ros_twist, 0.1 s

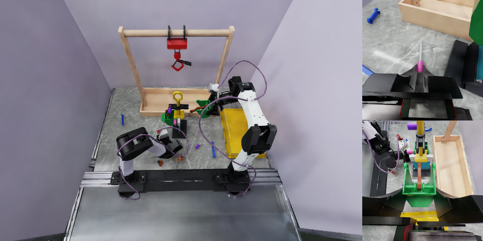R 329 -155 270, 6 88 -47, 100 -6 1, 70. L 268 129 20, 89 34 -30, 35 -93 0, 16. Camera -184 0 968, 53 -1 -85, -1 -100 0

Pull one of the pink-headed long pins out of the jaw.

right_twist: {linear: {x: 0.000, y: 0.000, z: 0.000}, angular: {x: 0.00, y: 0.00, z: 0.00}}
right_gripper: {position: 0.029}
left_twist: {linear: {x: 0.000, y: 0.000, z: 0.000}, angular: {x: 0.00, y: 0.00, z: 0.00}}
left_gripper: {position: 0.000}
